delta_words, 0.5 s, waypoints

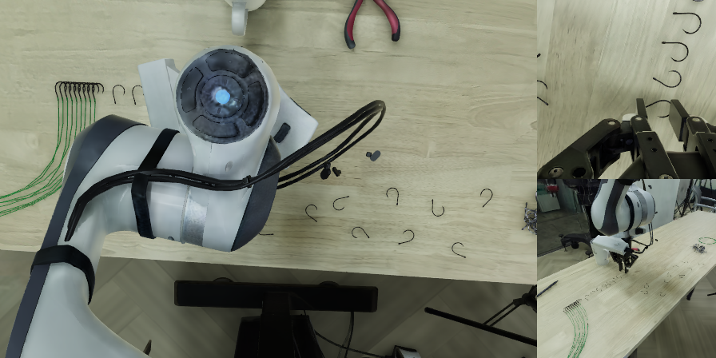R -46 712 2, -2 100 -1, -18 1 98, 28. Camera 751, -2 99 -15, 100 2 0

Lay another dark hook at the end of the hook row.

R down 19 away 5 cw 25 tipright 1 close 28
